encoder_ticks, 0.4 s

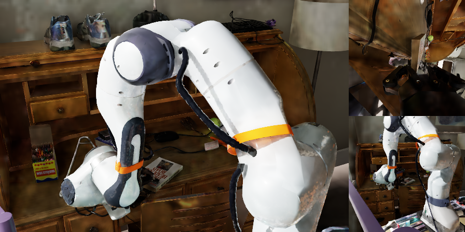R joints 19 44 1 -118 -76 112 -109, 519 -33 19, 20 -87 -46, 11 -45 89, 34. Camera -272 450 715, 73 -53 -43, -58 -81 0
2261,2547,2056,706,1185,3322,808,34

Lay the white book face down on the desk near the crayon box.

2316,2493,2054,673,1174,3204,858,0
